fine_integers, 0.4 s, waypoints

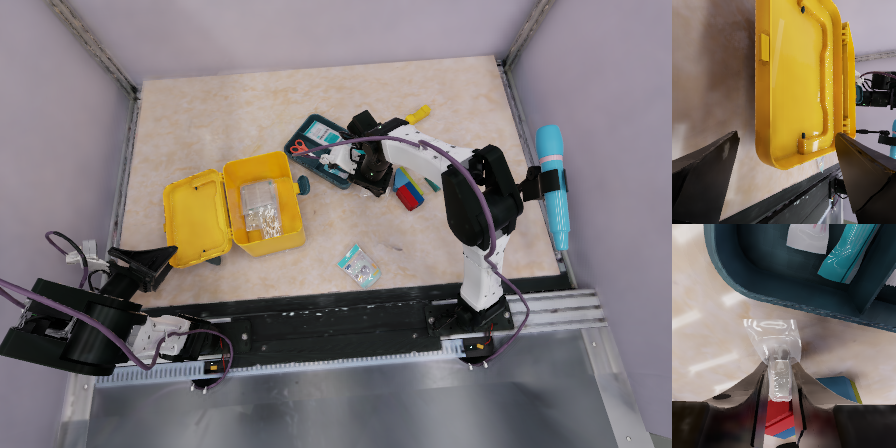R 346 -130 16, 6 15 -99, 92 -40 0, 20. L 184 375 95, 87 -40 -29, 9 -45 89, 89. Camera -36 -3 840, 34 -1 -94, -8 -100 -2
34599,-12954,1601,-25465,-16648,-2068,2041,18431,37480,9474,18649,7337,10211,8937

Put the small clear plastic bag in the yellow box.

32476,-10822,10623,-26470,-14075,-2610,0,18419,37426,9494,18688,7306,10190,8971
